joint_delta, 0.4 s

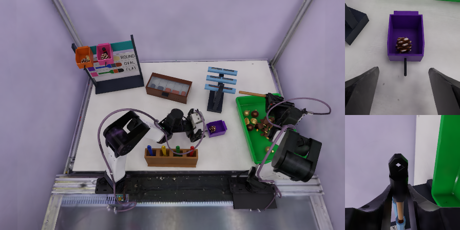R joints -30 83 24 48 -17 86, 378 -422 165, 96 -21 -20, -20 4 -98, 22. L joints -48 112 46 45 28 10, 268 -93 61, 21 -92 -33, -97 -23 2, 79. Camera -157 29 973, 48 2 -88, 0 -100 -3

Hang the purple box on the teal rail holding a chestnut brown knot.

R500500500500500500478 L488533525497488513501
